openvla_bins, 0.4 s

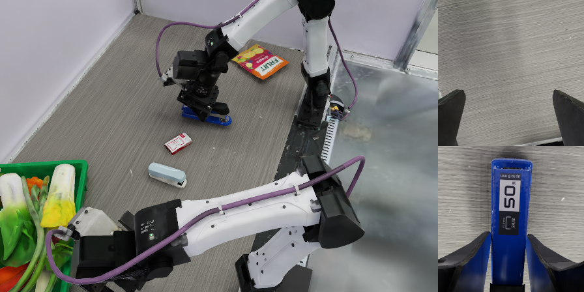R -47 -100 1121, -33 48 82, 26 -78 56, 36. L -170 235 700, -47 26 84, 50 -71 50, 86. Camera 868, 0 -60 -80

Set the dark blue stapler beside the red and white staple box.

129 136 138 128 127 126 0 128 128 128 128 128 128 255
